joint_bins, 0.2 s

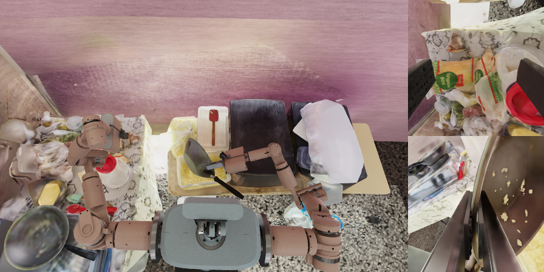R joints -61 76 64 -93 92 81 -29, 355 8 362, -15 94 -31, 86 -3 -51, 3. L joints 3 65 -54 -105 -81 139 18, 423 424 484, 26 3 -96, -96 -8 -26, 82. Camera -94 19 1506, 48 2 -88, 3 -100 0

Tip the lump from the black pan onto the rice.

159 140 106 139 102 135 133 0 128 128 128 128 128 128 128 255
